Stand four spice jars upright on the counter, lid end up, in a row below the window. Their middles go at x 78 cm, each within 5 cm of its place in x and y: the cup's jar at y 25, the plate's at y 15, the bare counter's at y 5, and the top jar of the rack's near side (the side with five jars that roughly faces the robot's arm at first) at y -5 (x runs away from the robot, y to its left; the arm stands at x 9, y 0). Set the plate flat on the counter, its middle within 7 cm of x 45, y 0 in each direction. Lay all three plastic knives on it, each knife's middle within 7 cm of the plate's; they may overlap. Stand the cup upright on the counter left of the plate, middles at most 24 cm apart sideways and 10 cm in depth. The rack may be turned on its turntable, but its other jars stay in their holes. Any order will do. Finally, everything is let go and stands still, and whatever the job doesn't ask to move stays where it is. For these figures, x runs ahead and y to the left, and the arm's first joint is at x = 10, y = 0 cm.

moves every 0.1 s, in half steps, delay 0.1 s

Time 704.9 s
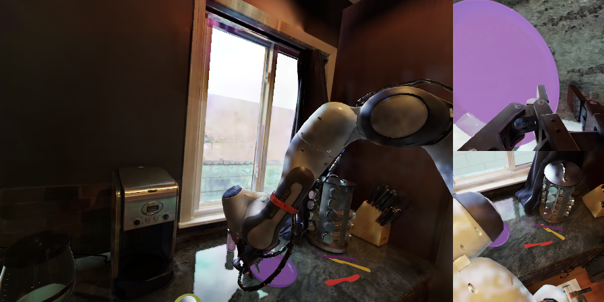C505 R537630408533593516417537457030e584487344

R503502493
R501500494
R501500494
hold
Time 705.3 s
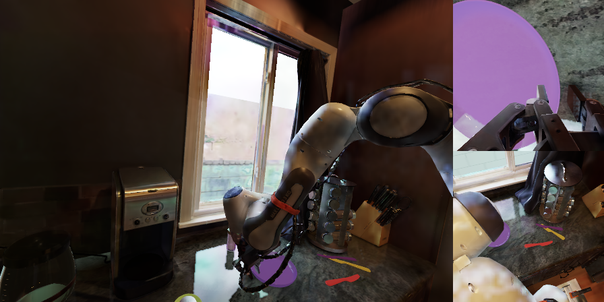C505 R538631408532593516417536457030e584487344

hold
hold
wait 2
R501496502500500500470
R501496502500500500470
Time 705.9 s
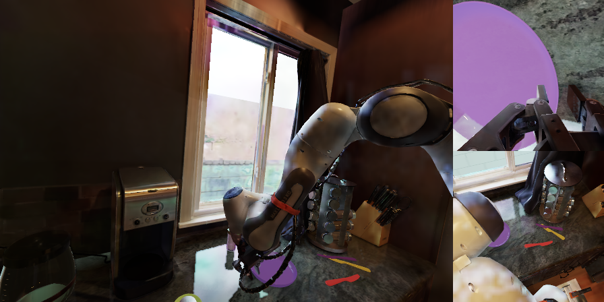C505 R538631408532593516417536457028e584487344

R500496500500500500474
R500496500500500500483
R499496498500500500493
hold
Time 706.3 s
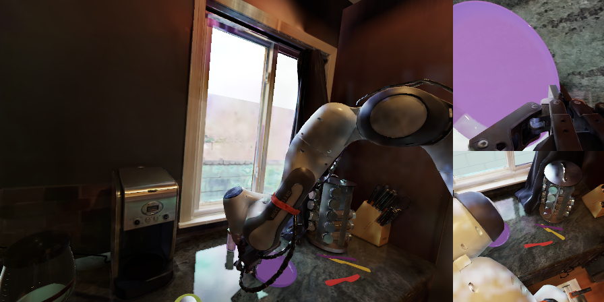C505 R538631408532593516417536457004e584487344

hold
hold
R502472499
R502444499
R503446498
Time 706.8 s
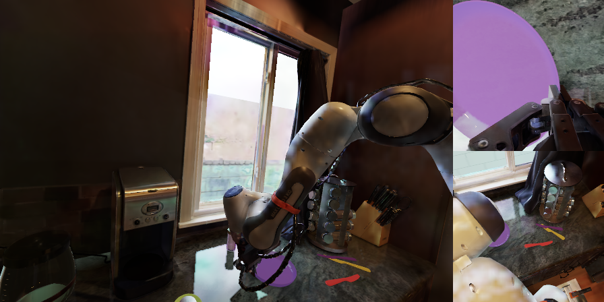C505 R537629408532593517417536457004e585486344

R505458496
R508478494
R510492493
R509498496
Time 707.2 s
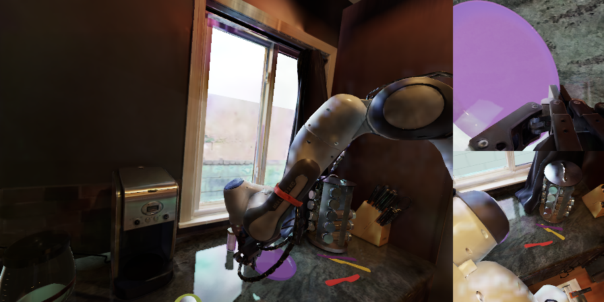C505 R537623408531593517416536458004e588484342

R505500496
hold
hold
hold
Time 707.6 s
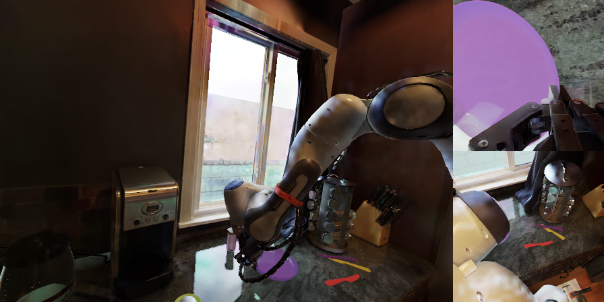C505 R538624408532593517417537458004e588484342

hold
hold
hold
hold
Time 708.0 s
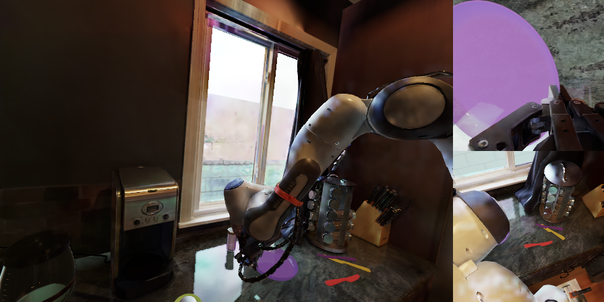C505 R538623407532593516417536457004e588484342

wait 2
R516500484
R533500464
R552500443
R563498427
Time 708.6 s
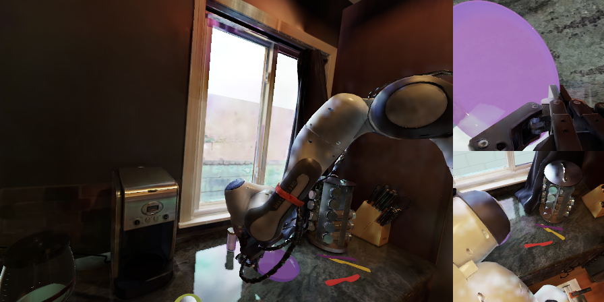C505 R540624405533593515417536457004e589483341

R567496422
R566494420505500504497
R564498422506500505497
R559500428506500505497
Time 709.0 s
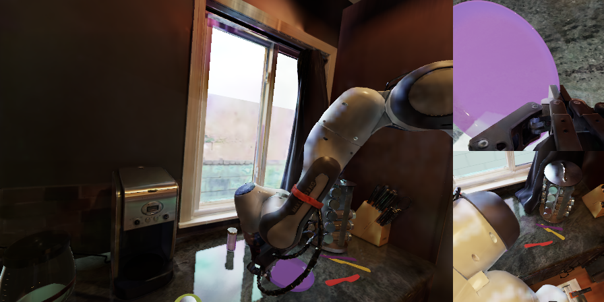C505 R549624395535593514418537456004e594478338

R547500442506500505497
R538506453506500505497
R529510462506500508497
R524514468505500506497
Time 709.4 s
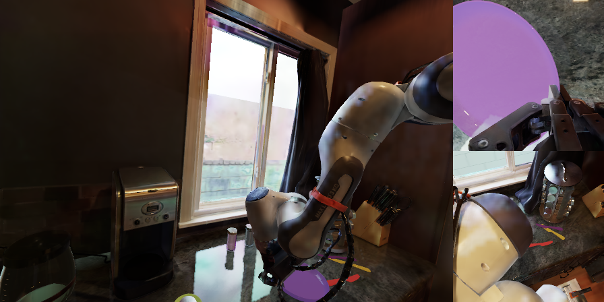C505 R556624387535593514418537456004e600475334

R519514472505500506497
R515512477506500505497
R508508484506500505497
R503512490506500505497
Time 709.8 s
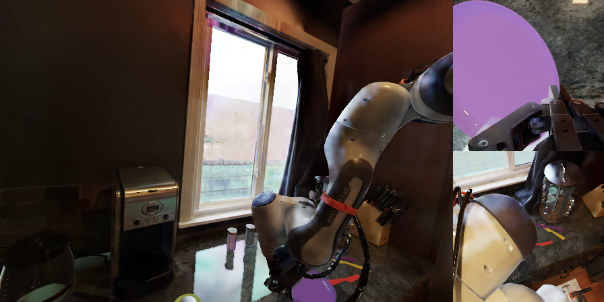C505 R560626383535593514418537456004e601474333

R498514494506500505497
R498518497506502505497
R498522497506502505497
R496522498504500505497
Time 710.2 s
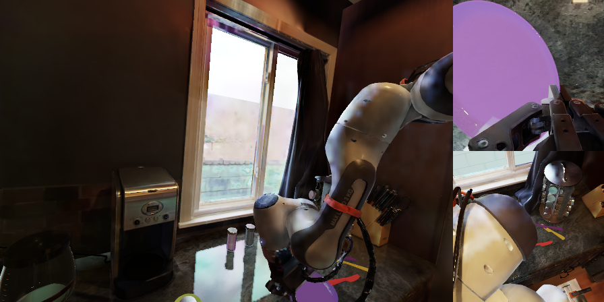C505 R560627383534593515418537456004e601474333

R497520500504500505497
R496518501
R496516501
R497516502
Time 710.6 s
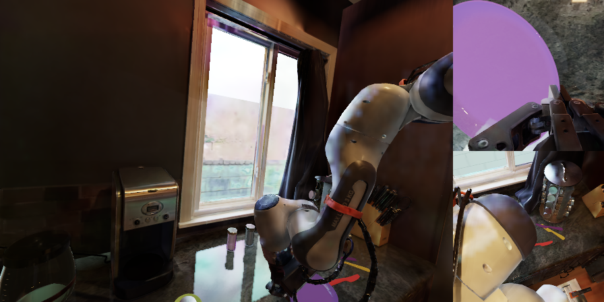C505 R560627382534593515418537456004e601474333

R497516502
R498514501
R500510500
R497504500503500500525
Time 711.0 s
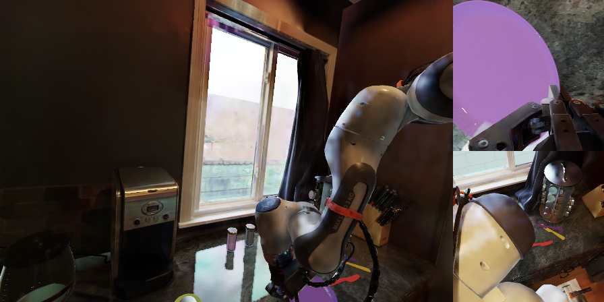C505 R560629382532593516417536457004e600474334

R497500500502500499525
R497500500500500500523
R500498500500500500513
hold
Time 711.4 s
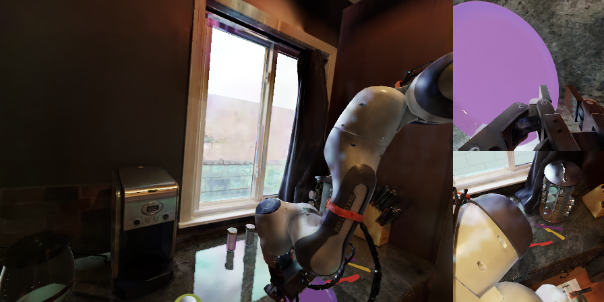C505 R560629382532593516417536457026e599475334

hold
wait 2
R486460505
R471424508
R477394516496492501500
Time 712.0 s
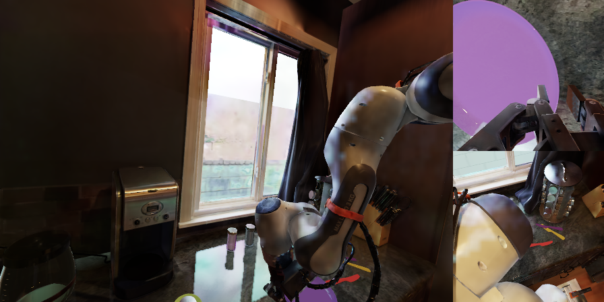C505 R559628383532593517417536457029e600474333

R488376518490482500500
R525400521484470502500
R558428522480460502500
R588460523477454502506
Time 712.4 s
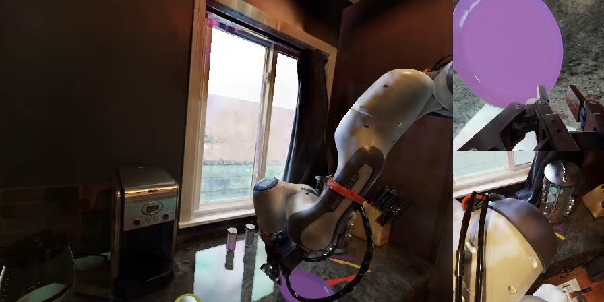C505 R556615387529594517421534449029e609470329

R603480520475452503506
R599490518475450506505
R594492518476448508500
R592490518478446511500
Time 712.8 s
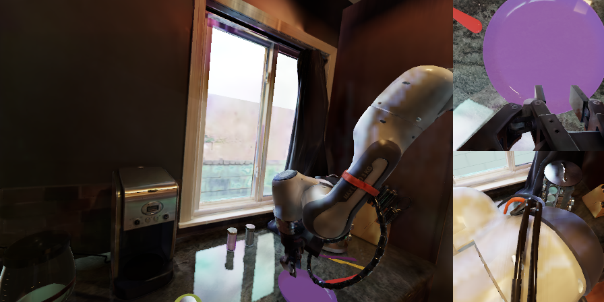C505 R570612393526596513436528428034e618468328

R587490519479446512500
R587488519481446511500
R586488520482446513500
R586488520482446513500
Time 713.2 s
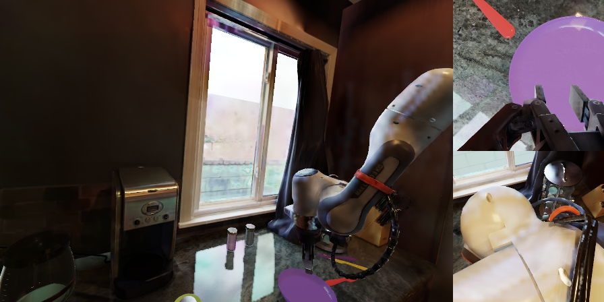C505 R584612397520597510457518411034e626467326

R584490521483446514500
R582490522486446515500
R582490522486446515500
R581490523487446517500
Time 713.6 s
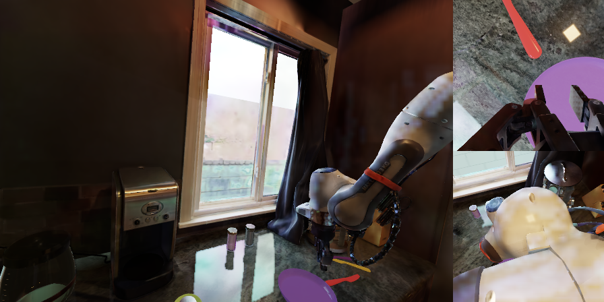C505 R598612402514599506482508402034e632467325

R582490525489446515500
R580496526490446517500
R577502528493446517500
R552500521495460514500
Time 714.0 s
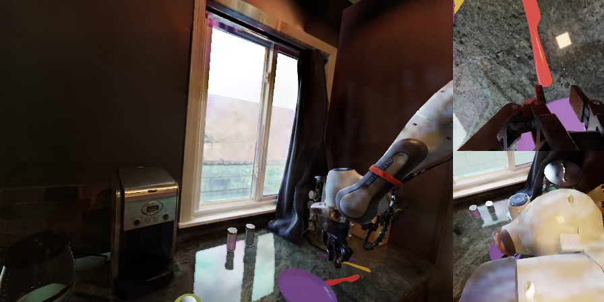C505 R611613405507600502508501400034e637467325

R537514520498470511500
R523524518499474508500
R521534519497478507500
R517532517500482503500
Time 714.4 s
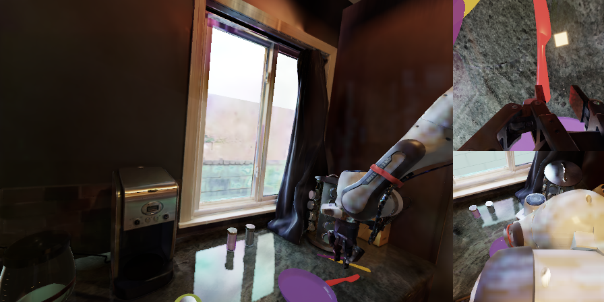C505 R618615407501600500523500403034e638468327

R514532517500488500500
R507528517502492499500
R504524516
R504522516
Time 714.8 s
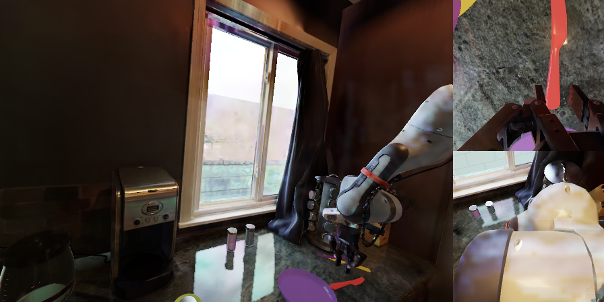C505 R619619407499600499528500404034e633468331

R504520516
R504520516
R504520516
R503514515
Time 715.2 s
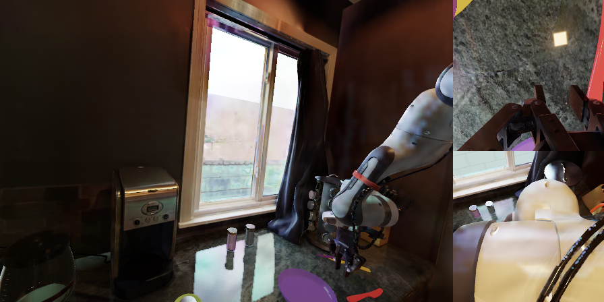C505 R620622407499600499528500404034e628469334

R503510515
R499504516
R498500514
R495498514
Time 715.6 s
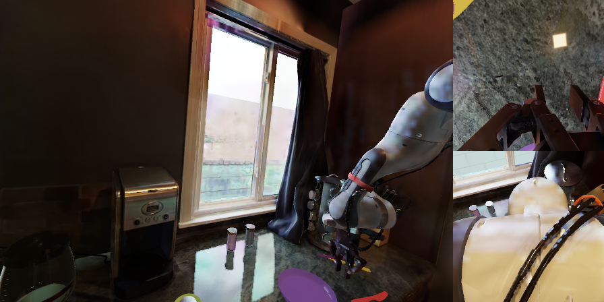C505 R620624407500600499528499404034e625469336

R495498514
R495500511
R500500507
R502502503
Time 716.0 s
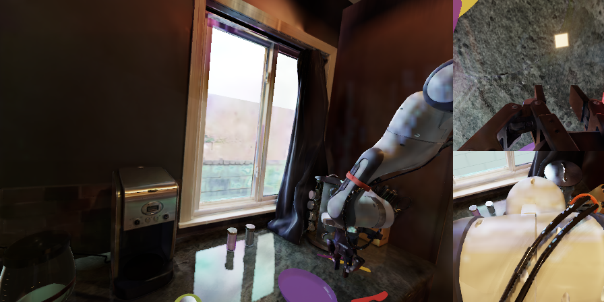C505 R620624409500600500529500404034e624470337

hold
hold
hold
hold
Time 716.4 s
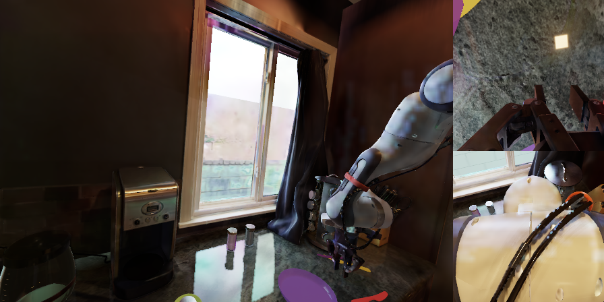C505 R620624409500600500530500404034e623470337

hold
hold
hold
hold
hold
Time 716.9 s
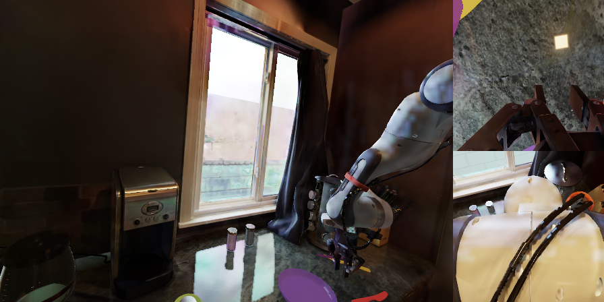C505 R620624409500600500529500404034e624470337

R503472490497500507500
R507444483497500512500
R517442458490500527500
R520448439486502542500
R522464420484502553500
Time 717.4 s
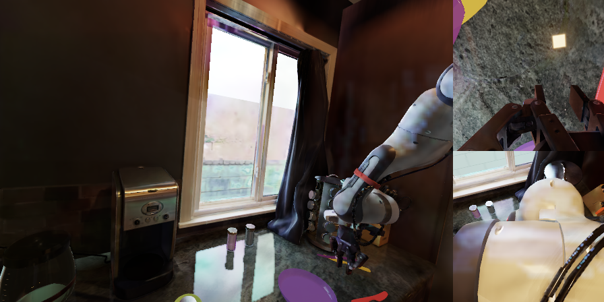C505 R623620408497600498531499405034e632469333

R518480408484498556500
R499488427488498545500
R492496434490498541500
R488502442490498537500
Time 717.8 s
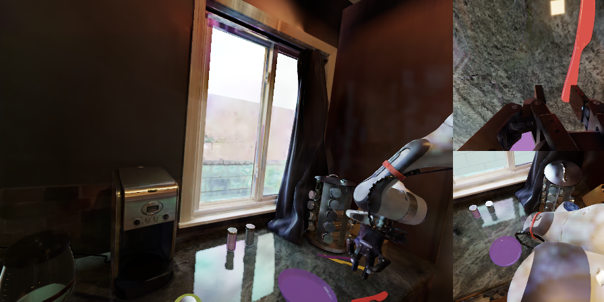C505 R630617399476597492530500405034e647469324

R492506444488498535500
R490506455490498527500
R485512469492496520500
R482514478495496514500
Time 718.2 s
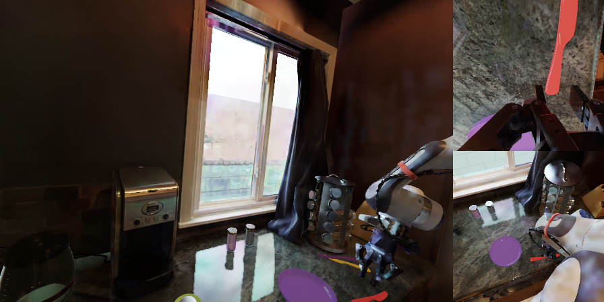C505 R632618393463592489530501405034e654470322

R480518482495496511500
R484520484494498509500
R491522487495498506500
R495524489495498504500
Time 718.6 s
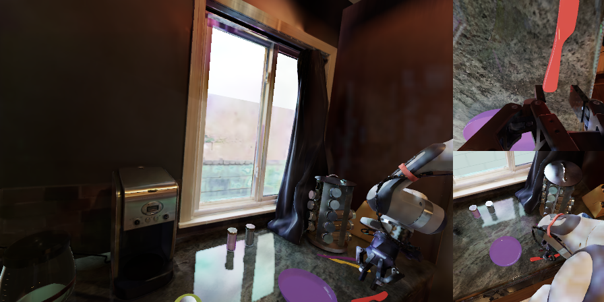C505 R630620391458590488531501405034e656471324

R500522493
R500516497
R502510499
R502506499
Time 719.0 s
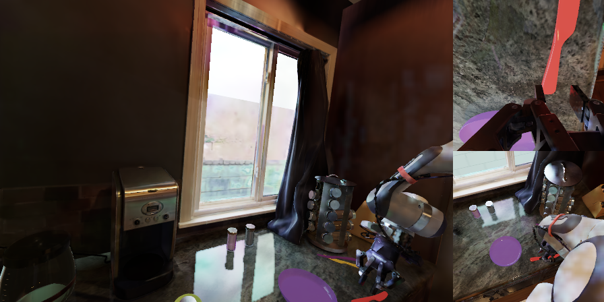C505 R629622390456589487531501405034e657472326

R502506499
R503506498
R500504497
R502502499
